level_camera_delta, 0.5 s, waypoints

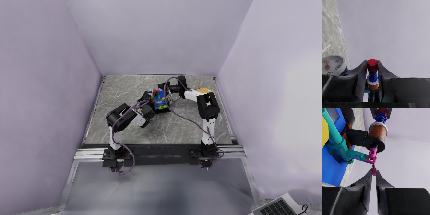R -3 750 664, -99 15 5, -15 -99 -2, 9. L -107 752 591, -43 -7 90, 3 -100 -7, 22. Camera 937, 1 85 53, 100 -2 0

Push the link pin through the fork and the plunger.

R500500500500500500491 L496500498500497499478
